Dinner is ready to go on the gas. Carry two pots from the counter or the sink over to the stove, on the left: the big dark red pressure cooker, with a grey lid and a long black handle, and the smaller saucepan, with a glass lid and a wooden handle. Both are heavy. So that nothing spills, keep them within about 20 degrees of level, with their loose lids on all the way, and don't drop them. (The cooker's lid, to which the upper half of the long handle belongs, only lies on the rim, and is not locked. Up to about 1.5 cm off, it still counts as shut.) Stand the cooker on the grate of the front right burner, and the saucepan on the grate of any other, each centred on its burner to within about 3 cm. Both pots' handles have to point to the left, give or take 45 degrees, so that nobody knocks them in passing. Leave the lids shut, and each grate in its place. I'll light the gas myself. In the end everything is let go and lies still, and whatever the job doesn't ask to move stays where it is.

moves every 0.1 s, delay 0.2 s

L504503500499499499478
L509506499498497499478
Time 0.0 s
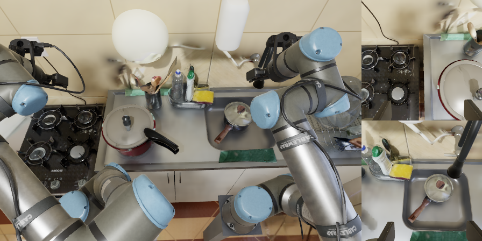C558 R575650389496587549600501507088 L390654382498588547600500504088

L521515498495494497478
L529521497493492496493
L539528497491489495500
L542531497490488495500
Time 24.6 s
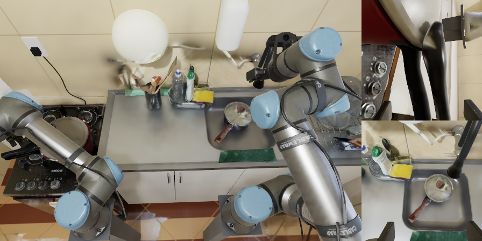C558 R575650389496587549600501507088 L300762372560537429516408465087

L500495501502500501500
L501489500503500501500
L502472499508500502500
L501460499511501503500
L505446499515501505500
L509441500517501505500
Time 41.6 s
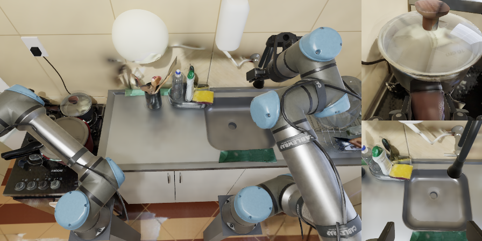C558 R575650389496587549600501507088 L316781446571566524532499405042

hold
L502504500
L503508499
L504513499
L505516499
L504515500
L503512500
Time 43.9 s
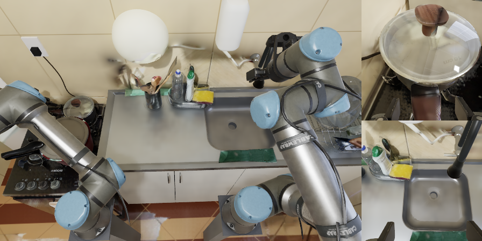C558 R575650389496587549600501507088 L317780445562576521532499405070

L484455490
L484458491
L488469493500500502500
L491479495
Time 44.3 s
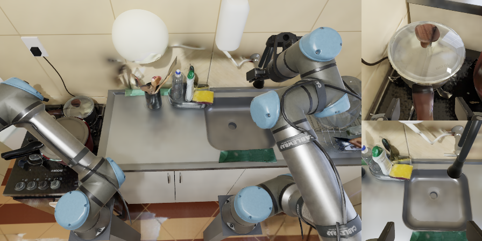C558 R575650389496587549600501507088 L312764442560577520532499405070

L496490497
L497496499
L498498500
L498498500
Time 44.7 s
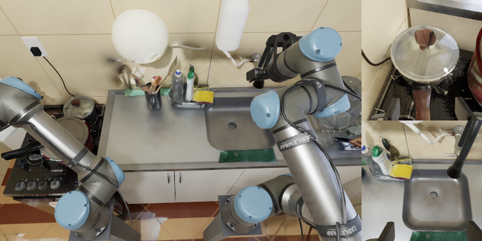C558 R575650389496587549600501507088 L310757440559578520533499405070

hold
hold
hold
hold
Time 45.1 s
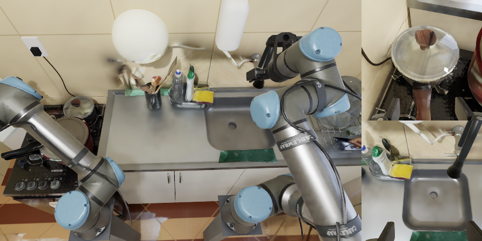C558 R575650389496587549600501507088 L309757440559578520533499405070

hold
hold
hold
hold
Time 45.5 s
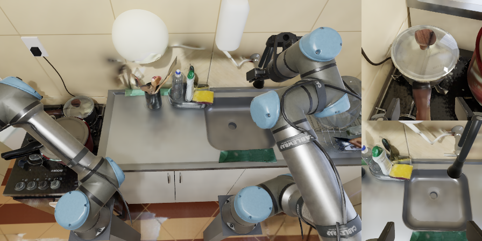C558 R575650389496587549600501507088 L309757440559578520532499405070

hold
hold
hold
hold
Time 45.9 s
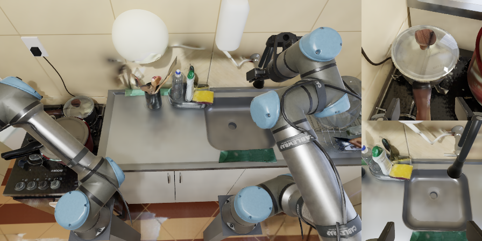C558 R575650389496587549600501507088 L309757440559578520532500405070

done
